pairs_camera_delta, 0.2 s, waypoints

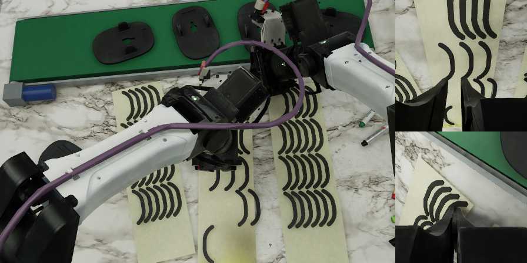R 97 -77 928, -62 8 78, 76 -21 62, 0. L 36 55 840, 14 12 98, 99 -1 -14, 17. Camera 852, -9 -38 -92

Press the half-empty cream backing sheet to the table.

R: position x=-2 y=+8 z=+6 rotation rx=-0.3 ry=-2.1 rz=-1.4 | L: position x=+2 y=+6 z=+21 rotation rx=+2.3 ry=-1.5 rz=-1.2 grip=+1
